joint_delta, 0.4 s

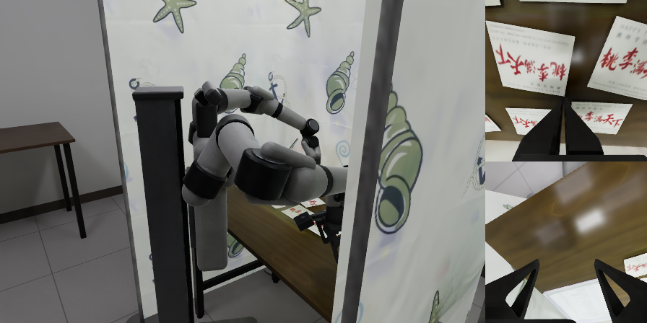R joints -60 83 -60 -127 -30 -52 -67, 342 -214 80, -2 -1 -100, 2 100 -1, 89. L joints -84 44 -97 -60 -27 -56 -35, 471 292 22, -3 -7 -100, -37 93 -5, 3. Torso joints 467. Base. Camera -23 -947 616, 15 93 -34, 99 -16 0

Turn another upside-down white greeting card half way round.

L489531501495427463552499 B500500500
